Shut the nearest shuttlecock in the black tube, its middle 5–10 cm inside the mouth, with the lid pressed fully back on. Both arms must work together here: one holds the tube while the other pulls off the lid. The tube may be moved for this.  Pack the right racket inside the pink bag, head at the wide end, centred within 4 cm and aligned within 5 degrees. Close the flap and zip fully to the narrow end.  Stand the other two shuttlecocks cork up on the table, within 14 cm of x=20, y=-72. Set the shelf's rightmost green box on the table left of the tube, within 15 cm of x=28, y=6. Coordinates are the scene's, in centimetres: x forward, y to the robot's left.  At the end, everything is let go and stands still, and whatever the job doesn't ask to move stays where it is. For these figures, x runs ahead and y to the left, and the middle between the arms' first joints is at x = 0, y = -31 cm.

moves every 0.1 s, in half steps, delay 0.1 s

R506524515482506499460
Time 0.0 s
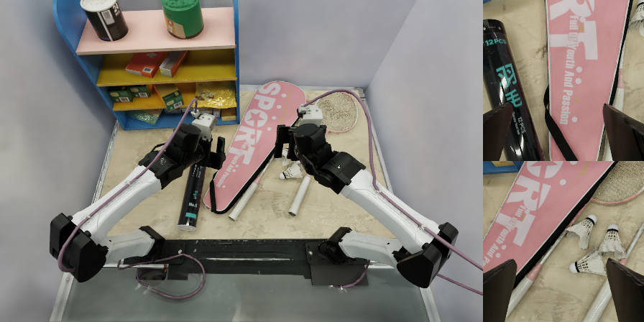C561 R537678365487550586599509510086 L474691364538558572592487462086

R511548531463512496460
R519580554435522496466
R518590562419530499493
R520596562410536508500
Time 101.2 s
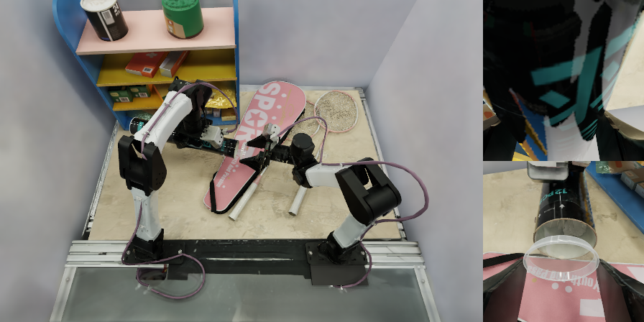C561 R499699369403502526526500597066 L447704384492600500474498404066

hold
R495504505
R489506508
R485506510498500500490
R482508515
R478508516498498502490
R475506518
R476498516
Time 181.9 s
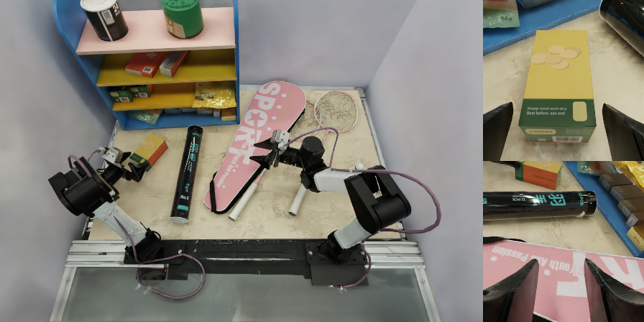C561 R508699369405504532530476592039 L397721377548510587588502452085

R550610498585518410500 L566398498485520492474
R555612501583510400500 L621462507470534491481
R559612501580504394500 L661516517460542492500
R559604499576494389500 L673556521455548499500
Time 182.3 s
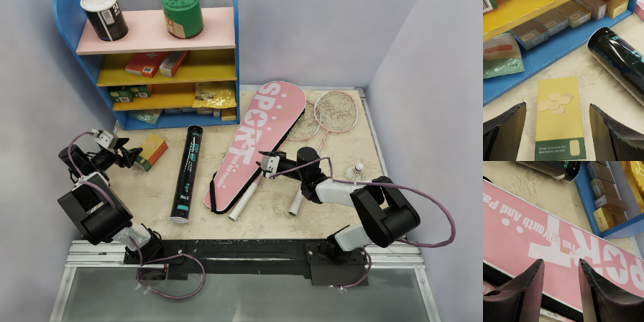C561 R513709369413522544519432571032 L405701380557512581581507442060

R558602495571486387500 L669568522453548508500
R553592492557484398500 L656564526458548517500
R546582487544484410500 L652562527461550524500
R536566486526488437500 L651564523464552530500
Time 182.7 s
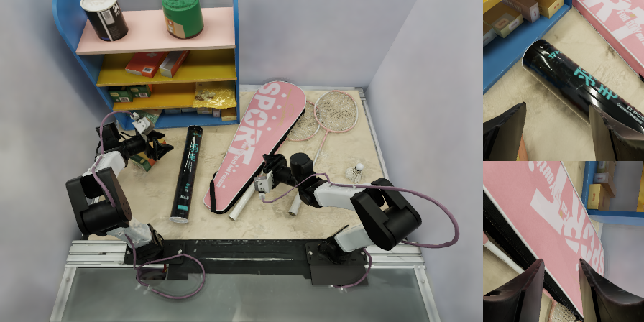C561 R519718371427543553479412543032 L433706386577526558561499420060

R526554484512492458500 L651564521467554534500
R520546483502496473500 L651562519473554537500
R515542481495498483500 L648562515478556538500
R511540480494498487500 L644562512482556539500
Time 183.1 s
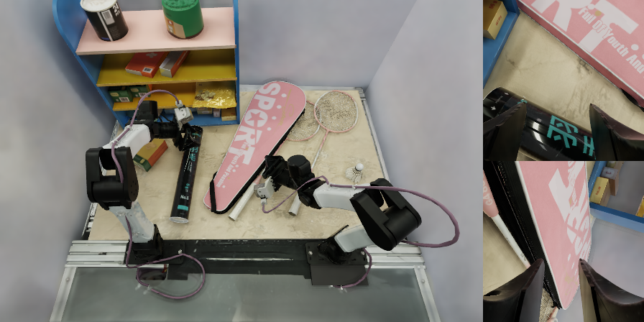C561 R522720371433549556462413531032 L463712394585546526530497405060

R509540478492498489500 L636560513486556541500
R507536481491498491500 L610554503490546536500
R506526487493498493500 L584550493491538532500
R503514495 L537540480489522522500
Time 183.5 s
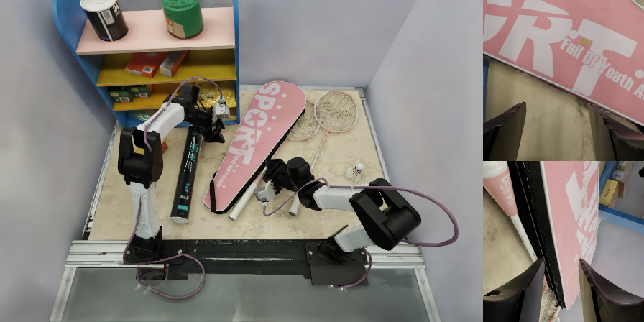C561 R522724369435553554458415533032 L483716399582558505506500400060

R502508498 L507530483488512516500
L491526481489504510500
L492520485491502507500
L492520489493500505500
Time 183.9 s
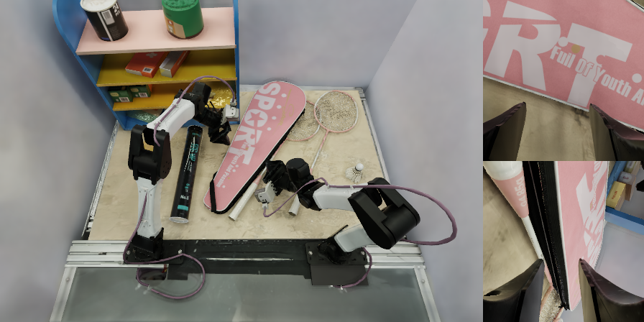C561 R523725368435555553457417534032 L487718398578563498499499400060

R498496502 L494520491492500503500
R498496502 L497518492494500503500
R498496502 L497516494
R498496502 L499510496
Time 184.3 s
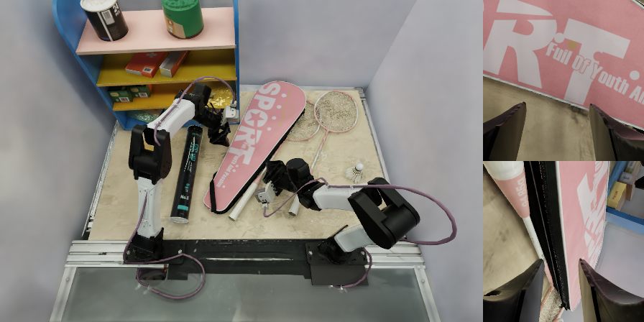C561 R523725368435555553457417534032 L487719397577564497498497400060

R498496502 L500504498
R498496502
R498496502
R498496502
R491502506
R482506511
R474510516
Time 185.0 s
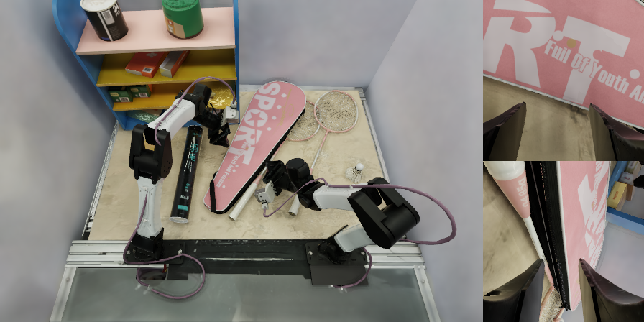C561 R523726368436556552456417535032 L486720397576564496498496400060

R467504521
R460488531507502507500
R458476539509504509500
R456472539510504511500
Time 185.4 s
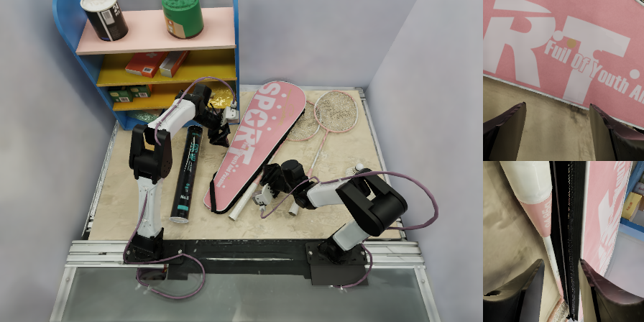C561 R520732368437559550453419536032 L486720397576564496498496400060

R456472539507504509500
R457474535507504509500
R457476535505504507500
R462462530505506507500
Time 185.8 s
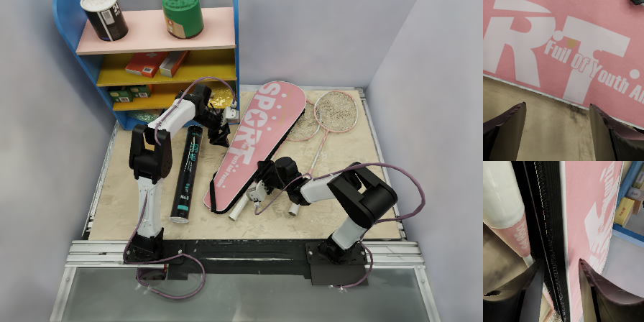C561 R515732372436558550454418535032 L486720397576564496498496400060

R466448528505506507500
R472434527503506506500
R477426524501504504500
R474420528501504504500
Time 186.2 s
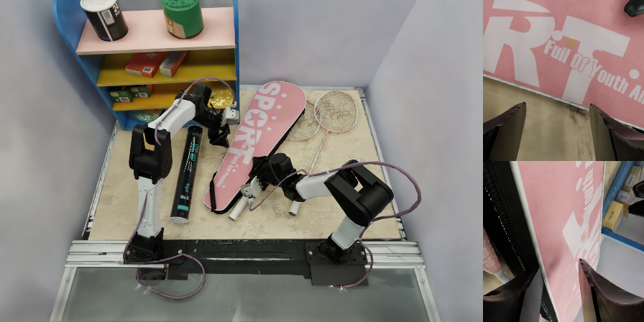C561 R510728375435557551455418534032 L486720397576564496498496400060

R470418531503504506500
R467438532
R468456529
R472468525
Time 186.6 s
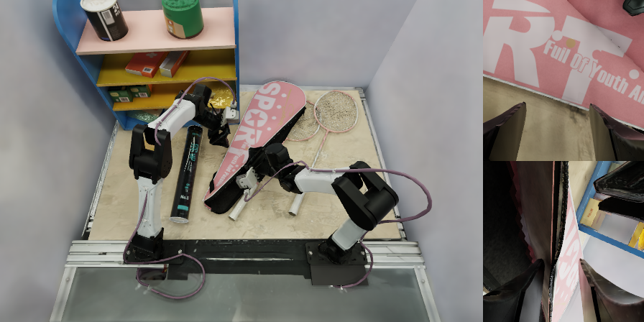C561 R506719379434554552456416532032 L486720397576564496498496400060

R479480520
R482494517496504501500
R482498515
R480496517
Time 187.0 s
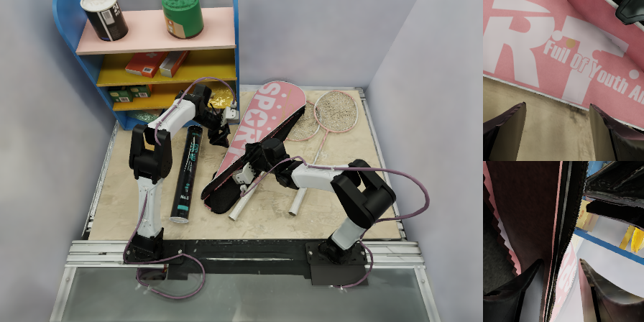C561 R503717382434554552456416532032 L486720397576564496498496400060

R479492520
R479490520
R479490520
R484488515
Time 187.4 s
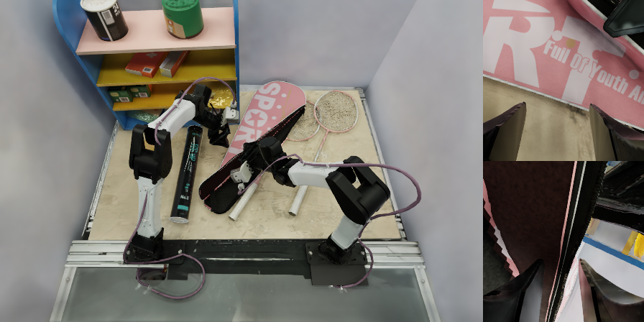C561 R501718384435555552456417533032 L486720397576564496498496400060

R487486510
R489484510
R491484509
R489482510
R489484508
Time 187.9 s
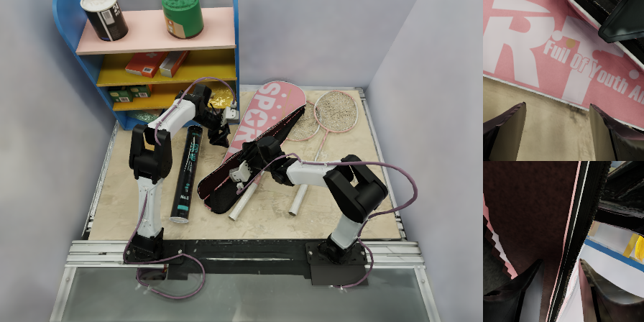C561 R501719384435555552456417533032 L486720397576564496498496400060

R491486507
R496494503
hold
hold
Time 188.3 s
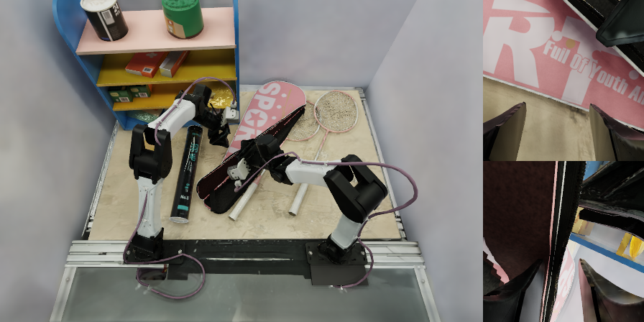C561 R500716385435554553458416534032 L486720397576564496498496400060

hold
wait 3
R516486487
R534472472
R558448454
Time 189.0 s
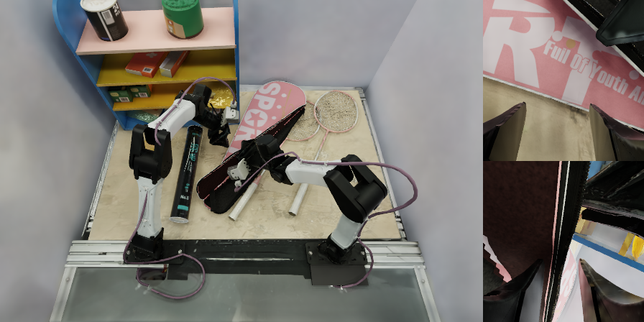C561 R500717385435555552457417535032 L486720397576564496498496400060

R577424439
R593432435482520511513
R603460435459538521513
R602514439434558529510 L522508499
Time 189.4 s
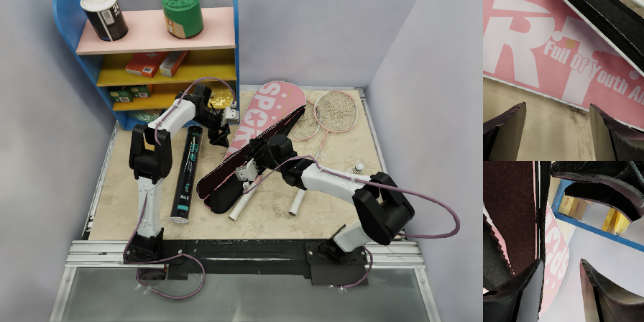C561 R510701377434550556466414537044 L486720397576564496498496400060

R600558442416570534500 L542518497
R595580446409582537500 L558528497
R595582446407588541500 L566538494
R593568449414596542500 L548544496
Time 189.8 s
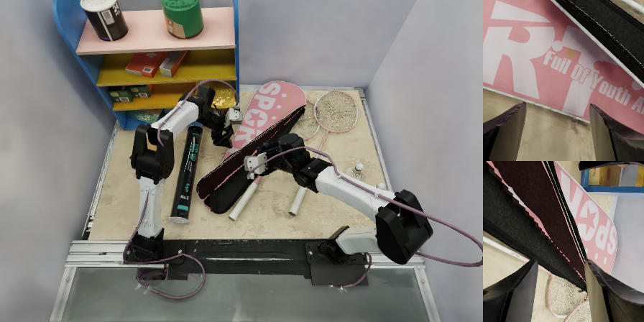C561 R520705372442559556493428569045 L491722396577564496497497400060

R591554451420600545500 L527546502
R586548452426604544500 L509546509
R582544453430606544500 L504544510
R580540455434610541500 L504530510
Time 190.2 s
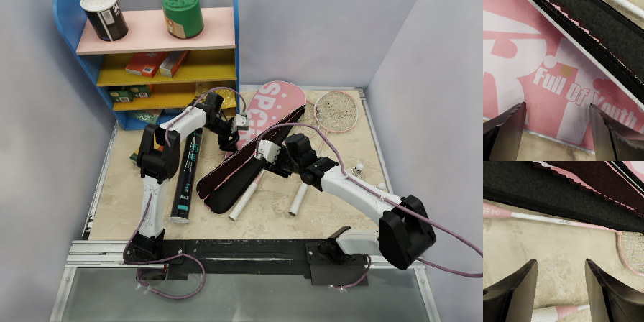C561 R531712366455570556541460582045 L496729395577564495497496400060

R578534455438612540500 L501526504
R574530458443614537500 L498526498495496505500
R571524460449616536500 L498526498495496505500
R569520463453618534500 L497526496495498505500
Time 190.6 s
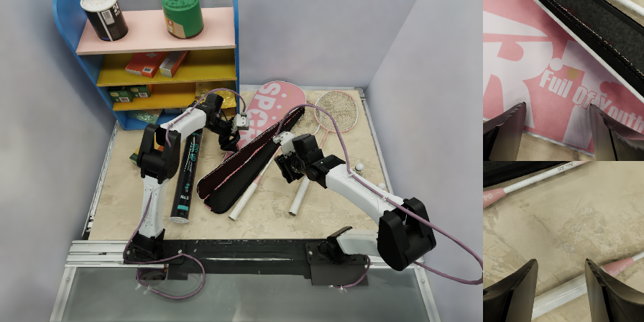C561 R542719360471581552582493556045 L496729397578563497498498400060

R567518465456620531500 L497526496495498505500
R568516467460622529500 L497524496497498505500
R565518465461620524500 L497524496497498505500
R558516469469606519500 L497524494497498505500
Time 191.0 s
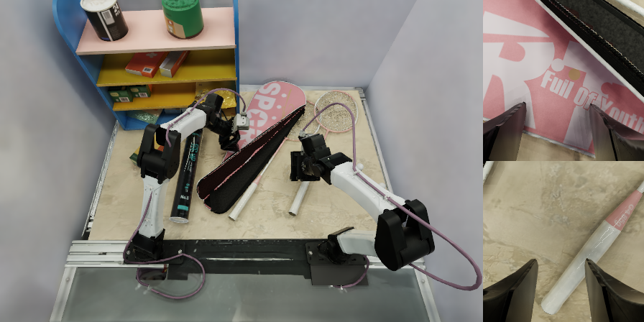C561 R551722355487588545599514502045 L496729397578562497498498400060

R550516472472590515500 L495522495497500505500
R533510479481560507500 L495520495497500505500
R522508484488536502500 L495520495497500507500
R515504490494518499500 L495520495497500507500
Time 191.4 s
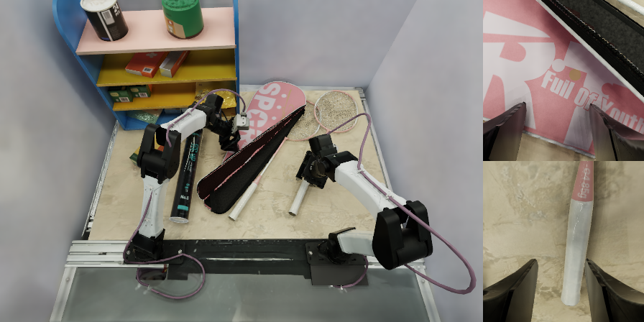C561 R556724352496593538590520461045 L496730397578562498499498400060

R513502494495510497500 L495520495497500507500
R513502494497506496500 L495520495497500507500
R513502494497504496500 L495520495497500505500
R511502494 L495520495497500507500
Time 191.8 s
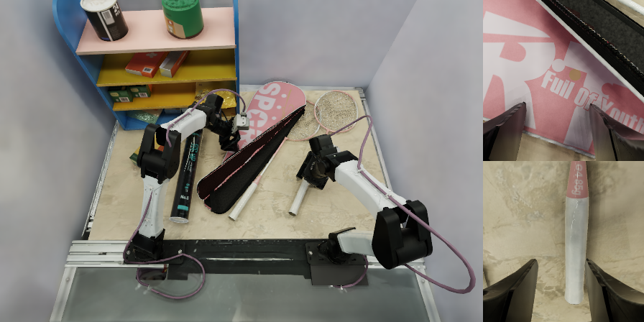C561 R556724352497593536588520456045 L496730397578562498499498400060

R510502496 L495520495497500507500
R508500497 L495520495497500505500
R504500499 L495520495497500507500
L495520495497500507500
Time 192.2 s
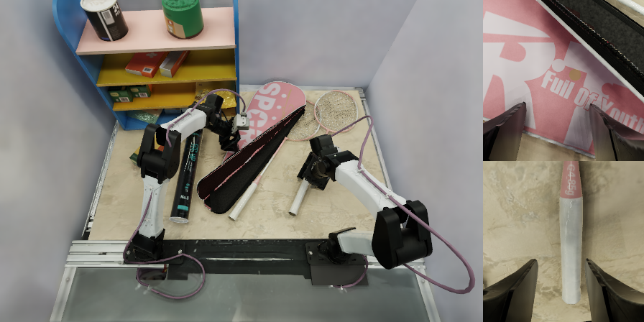C561 R557724351499594535587518455045 L496730397578562498499498400060

L495520495497500507500
L495520495497500507500
R500524498 L495520495497500505500
R497542496 L495520495497500507500
R497548496 L495520495497500507500
R499554494 L495520495497500507500
R498550502 L495520495497500505500
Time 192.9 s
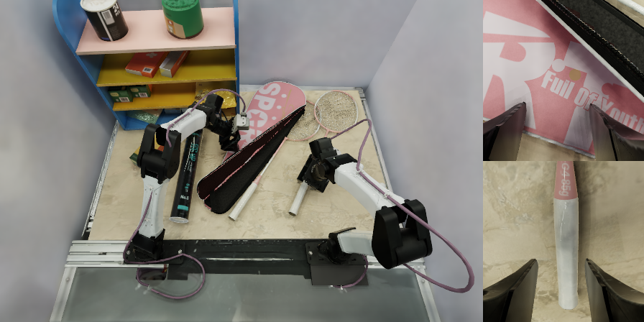C561 R558729350499594535587518455045 L496730397578562498499498400060

R497548505 L495520495497500507500
R496540503 L495520495497500507500
R496534503 L495520495497500507500
R496532503 L495520495497500507500
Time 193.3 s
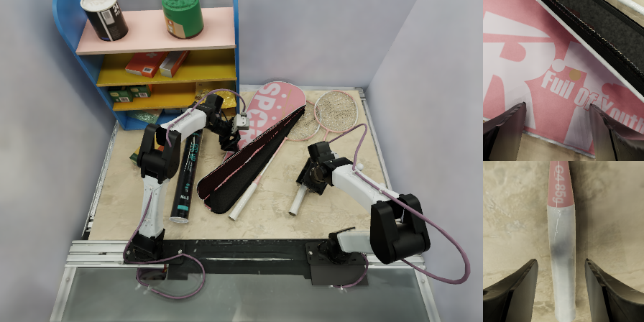C561 R558733350499594535587518455045 L496730397578562498499498400060

R498534500 L495520495497500507500
R500536498 L495520495497500507500
R499536496 L495520495497500505500
R498532498 L495520495497500507500
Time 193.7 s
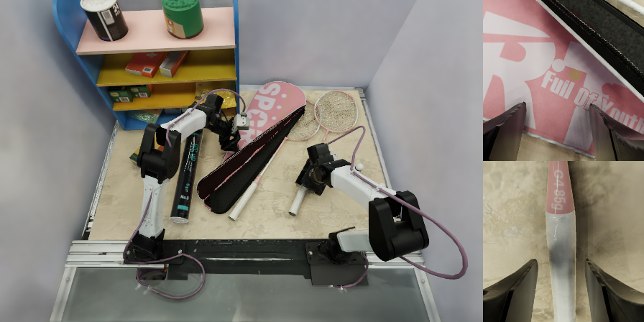C561 R558735351499593536587518455045 L496730397578562498499498400060

R497526496 L495520495497500507500
R497520496 L495520495497500507500
R499518496 L495520495497500505500
R499518494 L495520495497500507500
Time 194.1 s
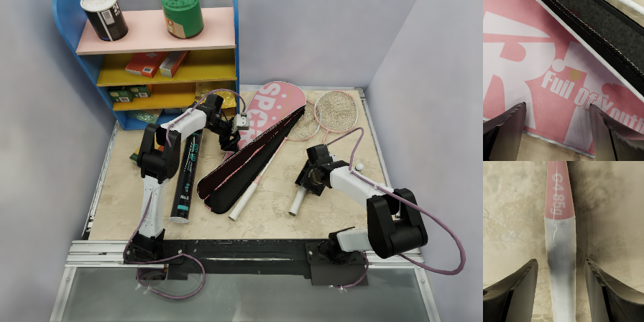C561 R558737351499593536587518455045 L496730397578562498499498400060

R501518494 L495520495497500507500
R501514492 L495520495497500507500
R499510496 L495520495497500507500
R499510496 L495520495497500507500
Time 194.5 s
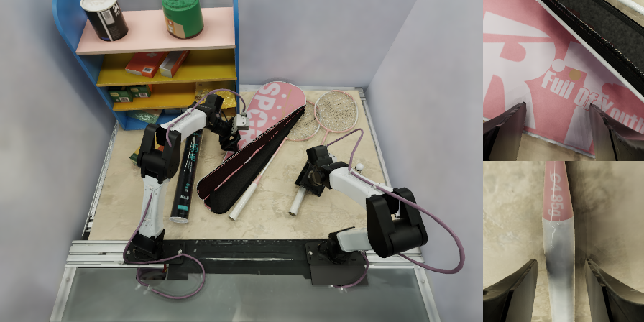C561 R558738351499593536587518455045 L496730397578562498499498400060

R499510496 L495520495497500507500
R499510496 L495520495497500507500
R499508496 L495520495497500505500
R499510496 L495520495497500507500
R499510496 L495520495497500507500
R499510496 L495520495497500507500
R499510496 L495520495497500507500
R499508496 L495520495497500507500
R499508496498498500460 L495520495497500507500
R499510496498498500460 L495520495497500507500
R499508496498498500467 L495520495497500507500
R499506496498498500475 L495520495497500507500
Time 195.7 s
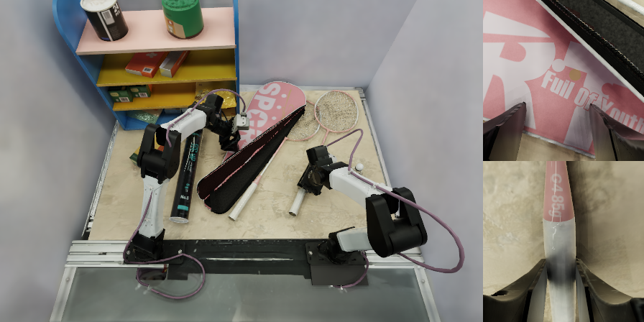C561 R558738351499593536587519455025 L496730397578562498499498400060

R499506496498498500475 L495518495497500507500
R499506496498498500475 L495520495497500507500
R499506496 L495520495497500507500
R499506496 L495518495497500507500
R499506496 L495520495497500507500
R499506496 L495520495497500507500
R499506496 L495520495497500507500
R499506496 L495520495497500507500
R499506496 L495520495497500507500
R499506496 L495520495497500507500
R499506496 L495520495497500507500
R499506496 L495520495497500507500
R499506496 L495520495497500507500
R499506496 L495520495497500507500
R499506496 L495520495497500507500
R499484496 L495520495497500507500
R499462496 L495520495497500507500
R496432485 L495518495497500507500
R492404475498498498490 L495520495497500507500
R480408452500496498490 L495520495497500507500
R471428434501494496490 L495520495495500507500
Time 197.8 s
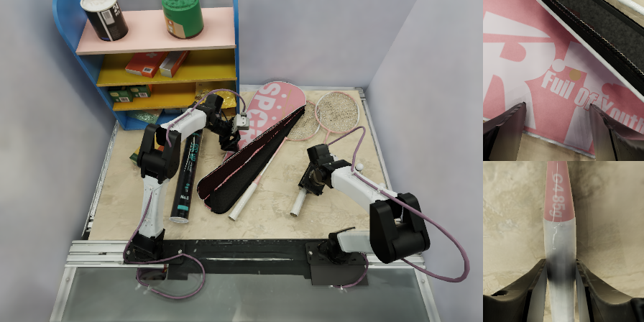C561 R557731348499594535588517457025 L497730397578562498499498400060

R477456429 L495520495495500507500
R481474420497500494490 L495520495497500507500
R488488415495504493490 L495518493497500507500
R491494420495506493490 L495518495497500507500
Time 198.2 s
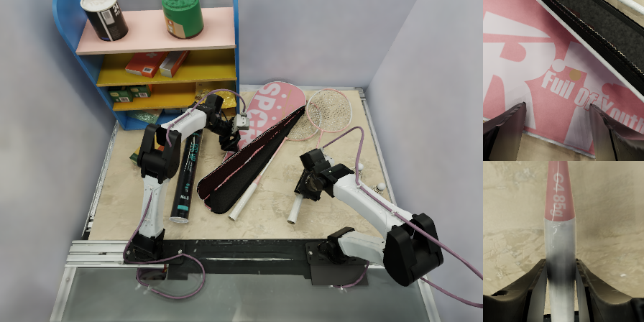C561 R551727337497594535591517463025 L497730397578562498499498400060

R489492419497506492490 L495518493497500507500
R489490421499508492490 L495518493497500507500
R492490426501508492490 L495518495497500507500
R494490424501508492490 L495518493497500507500
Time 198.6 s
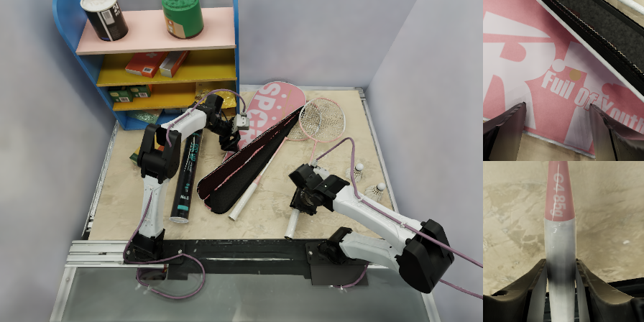C561 R546727324497594533593514467025 L497730397578562498499498400060

R498492423500512490490 L495518493497500507500
R499494431500512490490 L495518493497500507500
R497494430500512490490 L495518493497500507500
R496494434502514489490 L495518493497500507500
